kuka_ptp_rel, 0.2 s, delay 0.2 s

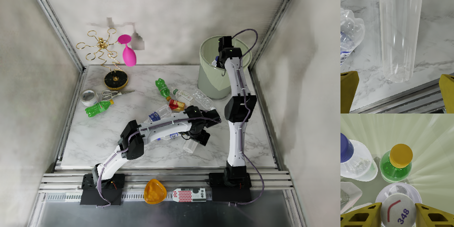R joints 4 138 147 -69 22 19, 569 -337 193, 47 -34 -81, -42 -90 13, 30. L joints -68 131 125 -76 -5 -39, 187 -131 114, 12 -8 -99, -48 -88 1, 85. Camera -166 -6 965, 50 -1 -87, -1 -100 1

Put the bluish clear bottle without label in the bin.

R: PTP_REL {A1 0.00, A2 -0.12, A3 -0.22, A4 0.22, A5 -0.01, A6 0.01}
R: GRIP(19.0)
L: GRIP(85.5)
